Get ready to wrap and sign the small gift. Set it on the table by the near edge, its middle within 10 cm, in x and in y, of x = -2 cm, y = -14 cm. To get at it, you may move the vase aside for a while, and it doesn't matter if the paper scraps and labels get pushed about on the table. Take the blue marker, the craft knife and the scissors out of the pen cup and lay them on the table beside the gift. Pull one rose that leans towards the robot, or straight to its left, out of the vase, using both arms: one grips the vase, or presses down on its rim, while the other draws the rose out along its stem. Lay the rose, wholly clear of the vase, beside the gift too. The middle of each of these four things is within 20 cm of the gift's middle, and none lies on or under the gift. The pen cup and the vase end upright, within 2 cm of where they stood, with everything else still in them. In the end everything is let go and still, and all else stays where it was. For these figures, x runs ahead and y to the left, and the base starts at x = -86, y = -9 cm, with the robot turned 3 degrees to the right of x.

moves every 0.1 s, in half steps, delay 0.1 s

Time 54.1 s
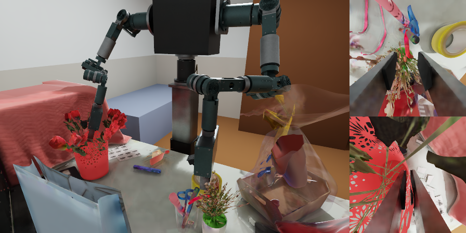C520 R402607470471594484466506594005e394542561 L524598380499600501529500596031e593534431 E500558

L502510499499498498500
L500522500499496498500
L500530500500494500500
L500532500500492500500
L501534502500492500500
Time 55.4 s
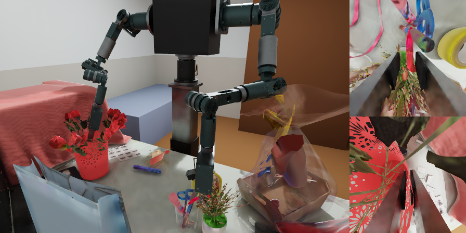C520 R402607470471594484466506594005e394542561 L524610379499600500520500598022e590536433 E500558

L502500499500500500493
L502500499500500500493
L500500500500500500494
L500500500500500500495
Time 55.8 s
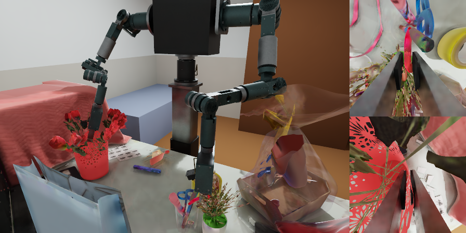C520 R402607470471594484466506594005e394542561 L524610379500600500520500598013e591536433 E500558

L500498500500500500495
L500498500500500500495
L500500500500500500507
hold
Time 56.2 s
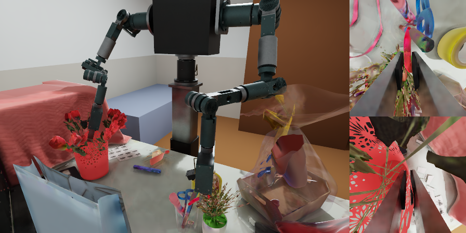C520 R402607470471594484466506594005e394542561 L524610379500600500520500598012e591536433 E500558

hold
hold
L504482500
L508466498
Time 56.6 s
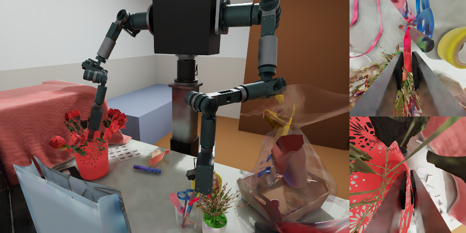C520 R402607470471594484466506594005e394542561 L524610379500600500520500598012e591536433 E500558

L511450496
L516434495
L515428494
L512428493
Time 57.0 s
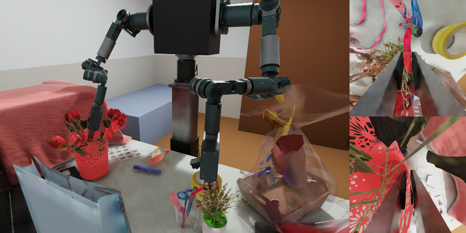C520 R402607470471594484466506594005e394542561 L527599379500600501520499598012e594534431 E500558

L509422495
L504414495
L500420496
L498430497
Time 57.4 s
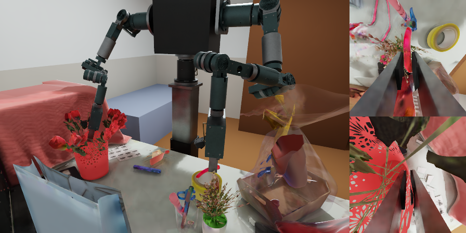C520 R402607470471594484467506594005e394542561 L529582378500600501520499598012e595531428 E500558

L499452498
L499468498
L499484498
L499496498
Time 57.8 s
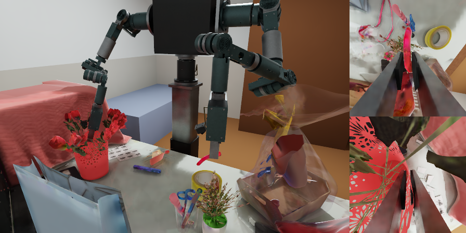C520 R402607470471594484467506594005e394542561 L529572378500600500520500598012e594528426 E500558

hold
hold
L486500511500498504500
L473504521502496511500
L447510543509494523500
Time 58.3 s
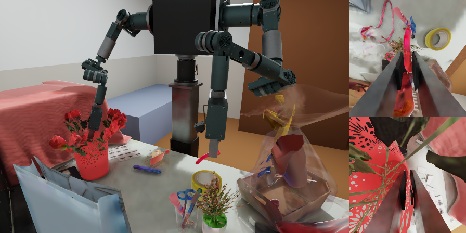C520 R402607470471594484467506594005e394542561 L527572379498600500519500598012e593529427 E500558

L424514561511492531500
L418524574511492535500
L418534585511492538500
L431550592510494533500
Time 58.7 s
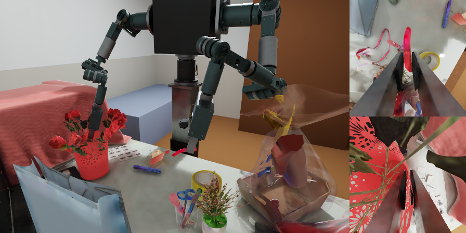C520 R402607470471594484467506594005e394542561 L511576392473596506514497599012e593538436 E500558

L445566595508496530500
L457572597507496528500
L464576600508496525500
L464580600507496524500
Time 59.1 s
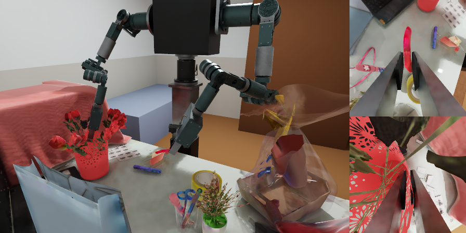C520 R402607470471594484467506594005e394542561 L498589412451587510511495599012e597551456 E500558

L463578599507496524500
L463578594508496525500
L462580590509496527500
L462582573511494523500
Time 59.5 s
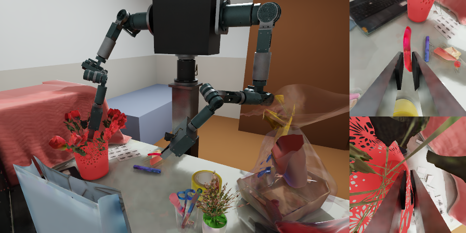C520 R402607470471594484467506594005e394542561 L489605431434574511509493599012e602558477 E500558

L461580560513494522500
L461578548515494521500
L461572537515492521500
L471558526511494514500
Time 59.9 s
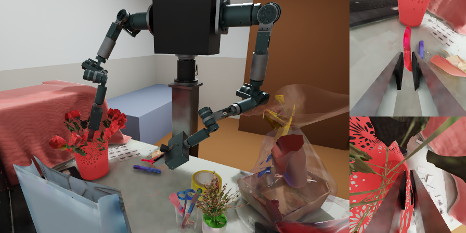C520 R402607470471594484467506594005e394542561 L480622443421560514507485599012e602559486 E500558

L482546520508496509500
L489534509504498507500e496498481
L496528505e501498478
L499524503
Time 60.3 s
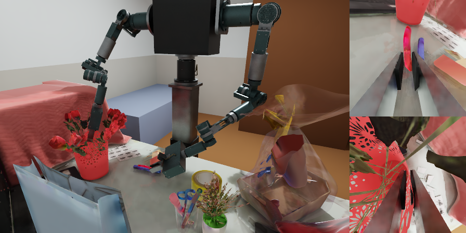C520 R402607470471594484467506594005e394542561 L476631447416553515505480598012e599559485 E500558

L500520500
L501510497500500500516
L501502497500500500516
L500500500500500500505
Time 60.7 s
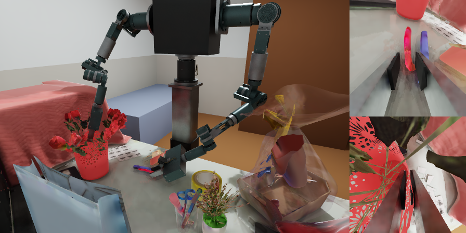C520 R402607470471594484467506594005e394542561 L476635447417553515505480598025e598559483 E500558

hold
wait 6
L503484498
L506470499
L513444495499500498500
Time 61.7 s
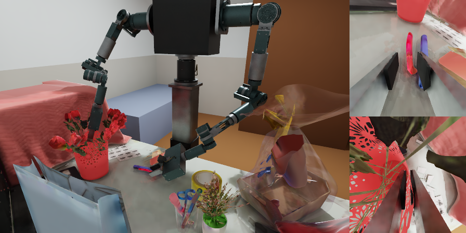C520 R402607470471594484467506594005e394542561 L476632446416553515505480598028e599559483 E500558

L523424491500500496500
L529428471496498481500
L533430446491498468500
L536436428490500455500
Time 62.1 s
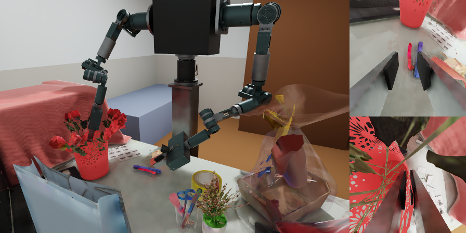C520 R402607470471594484467506594005e394542561 L482619442423562514502481598028e603559483 E500558

L536440416486500445500
L532432405484500445500
L531432407486500448500
L532434409485500446500
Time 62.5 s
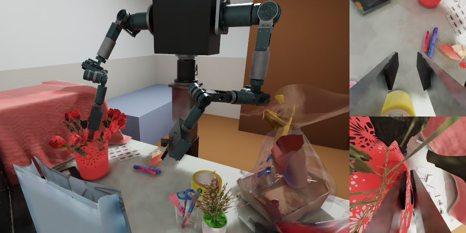C520 R402607470471594484467506594005e394542561 L492606424455589507496490599028e594555467 E500558

L533432406484500445500
L532448409488500456500
L538468410491500461500
L542494417493500476500
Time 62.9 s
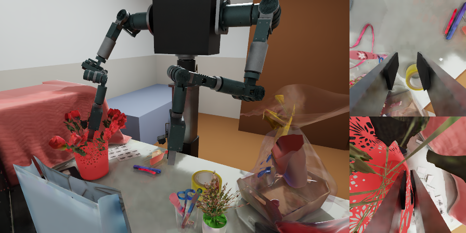C520 R402607470471594484467506594005e394542561 L500596405491600498495501600028e579544448 E500558

L543518424497500490500e515474459
L541530443
L535528456
L524518470
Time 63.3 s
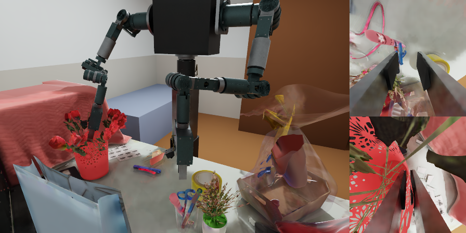C520 R402607470471594484467506594005e394542561 L509600391500600496495504600028e580539440 E500558

L516512479
L507504491
hold
hold
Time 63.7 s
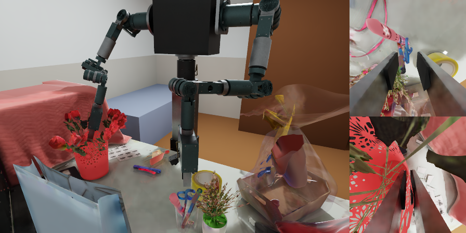C520 R402607470471594484467506594005e394542561 L511602388500600496495504600028e581538439 E500558

hold
L500510500
L502522499
L502530499
L502534499
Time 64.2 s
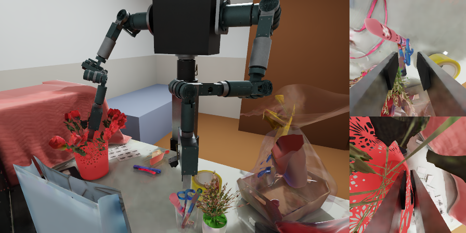C520 R402607470471594484467506594005e394542561 L511605387499600496495504600028e581539439 E500558

L502534499497500499500
L502534499
L503530501
L503520501
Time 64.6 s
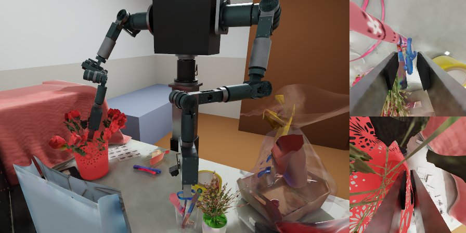C520 R402607470471594484467506594005e394542561 L511612387500600495495505600028e581539440 E500558

L500510500500500500494
L500502500500500500494
L500500500500500500488
L500500500500500500488
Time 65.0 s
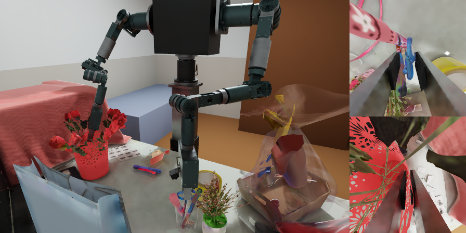C520 R402607470471594484467506594005e394542561 L511614387500600495495505600020e581540440 E500558

L500498500500500500491
L500498500500500500493
L500500500500500500494
L500500500500500500495
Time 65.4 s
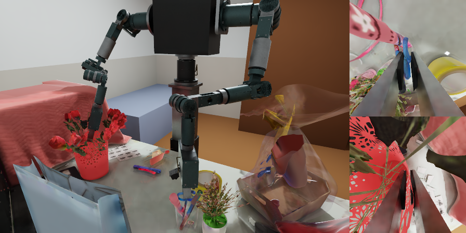C520 R402607470471594484467506594005e394542561 L511614387500600495495505600010e581540440 E500558

L500498500500500500495
L500500500500500500504
L500500500
hold
hold
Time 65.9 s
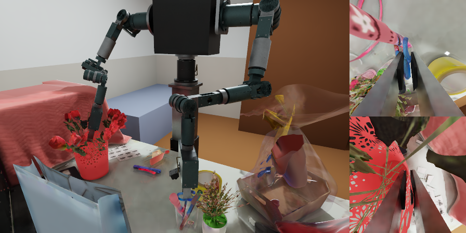C520 R402607470471594484467506594005e394542561 L511614387500600495495505600010e581540440 E500558

L500484500
L500466500
L500446500
L500432500
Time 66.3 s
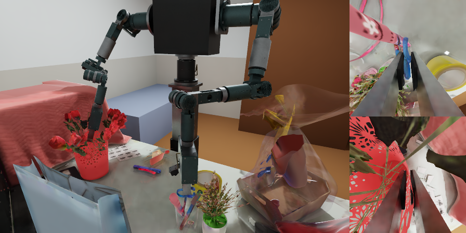C520 R402607470471594484467506594005e394542561 L511610387500600495496505600010e581539440 E500558

L498428497
L498428497
L499418498
L499412498
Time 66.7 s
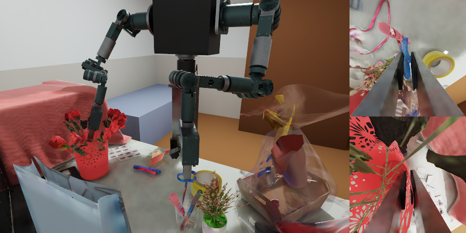C520 R402607470471594484467506594005e394542561 L512594387500600495496505600010e581537437 E500558

L498422497
L498430497
L499452498
L498470497
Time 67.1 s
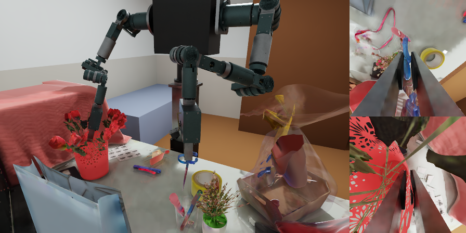C520 R402607470471594484467506594005e394542561 L512579387500600495495505600010e580534434 E500558

L499486498
L500496500
hold
hold
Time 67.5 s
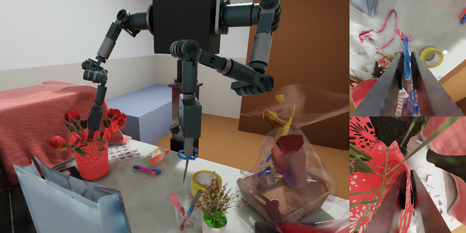C520 R402607470471594484467506594005e394542561 L512576387500600494495505600010e580534434 E500558

hold
L491502508502498508500
L483504515503498517500
L471512533505496532500
L460520547509494546500
L461536567508496549500
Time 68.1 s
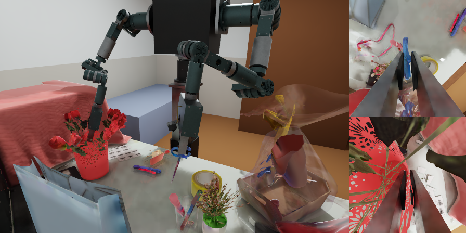C520 R402607470471594484467506594005e394542561 L506577392481598497492501600010e584539440 E500558

L464550584508498549500
L472564598507500543500
L481570602504500535500
L481572606504502535500
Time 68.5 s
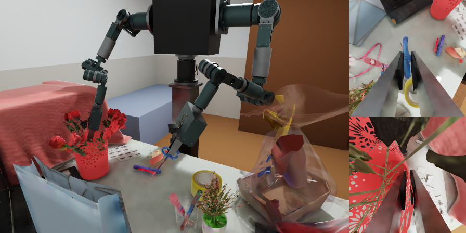C520 R402607470471594484467506594005e394542561 L498587409448585500492495600010e596553461 E500558

L481572606504502535500
L477574595507500531500
L468576584508498533500
L463580564510496529500
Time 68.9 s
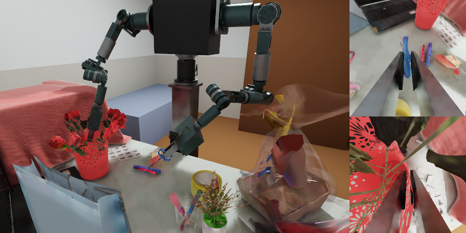C520 R402607470471594484467506594005e394542561 L491602429427568503495491599010e606559484 E500558

L456578544512494528500
L457576530511494523500
L457568518512492521500
L468556512508494514500
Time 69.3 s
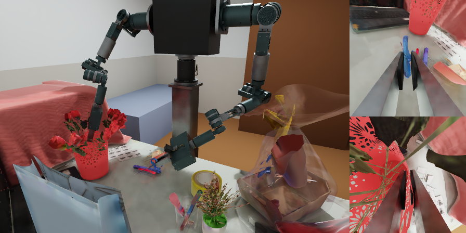C520 R402607470471594484467506594005e394542561 L482619438414551504493481598009e606560491 E500558

L476536507506496510500
L488532503503498505500e493498476
L496526500e498498478
L500524500
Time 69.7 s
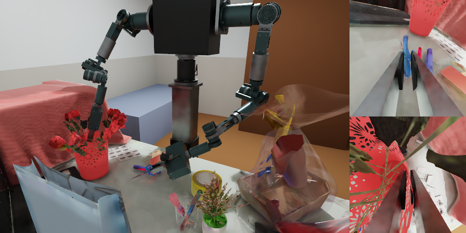C520 R402607470471594484467506594005e394542561 L477627439411545503492477597009e602560487 E500558

L500520500
L500510500500500500519
L499500498500500500519
L499498498500500500506
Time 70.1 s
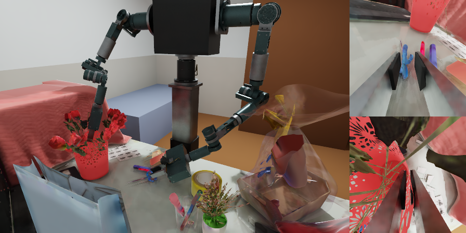C520 R402607470471594484467506594005e394542561 L477630439411546504492477597025e602559485 E500558

hold
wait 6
L504486500
L509470499
L513442499497502499500
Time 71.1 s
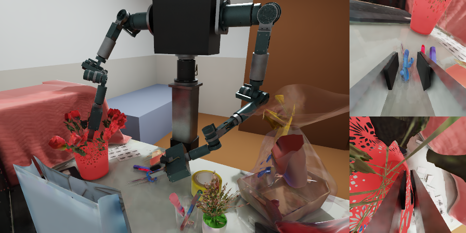C520 R402607470471594484467506594005e394542561 L477628438411545503492477597028e603559486 E500558

L522420501496504498500
L511406498487514487506
L496396493477524477506
L485390490469530472508
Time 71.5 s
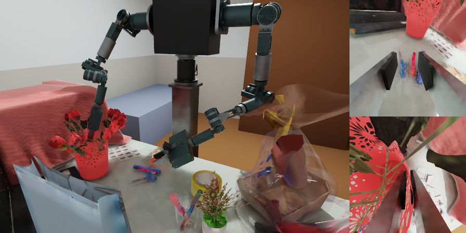C520 R402607470471594484467506594005e394542561 L481611439416553507498484599033e608559485 E500558

L481394488466532469506
L476390486466534469508
L475388485465534467507
L476394486466532469508
